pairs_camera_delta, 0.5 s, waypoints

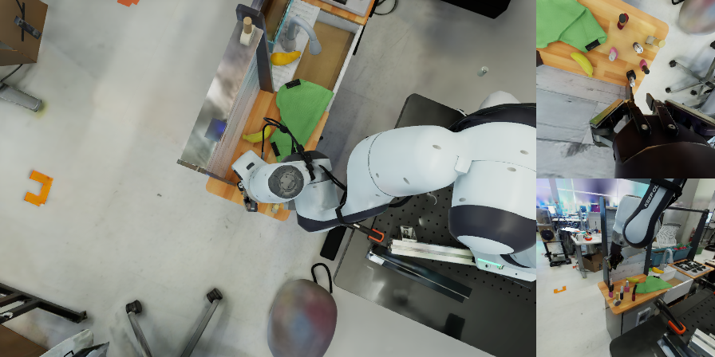R -63 25 1089, -29 5 95, -5 100 -7, 29. Camera 1259, 0 -5 -100

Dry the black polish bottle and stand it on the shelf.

position x=-20 y=-5 z=+51 rotation rx=+0.9 ry=-1.1 rz=-3.1 grip=-1
